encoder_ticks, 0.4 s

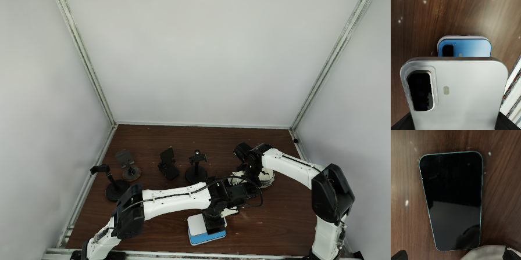R joints 35 113 86 -63 0 -68, 301 -188 71, 0 0 -100, 98 22 0, 88. L joints -72 129 116 -77 0 2, 136 -18 95, 0 0 -100, -96 -27 0, 71. Camera -124 49 876, 69 0 -72, 3 -100 2
2446,3333,3024,1332,2046,1279,88,1225,3513,3369,1173,2043,2069,71

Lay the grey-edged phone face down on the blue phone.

2445,3330,3022,1321,2043,1279,89,1225,3513,3369,1170,2043,2068,57
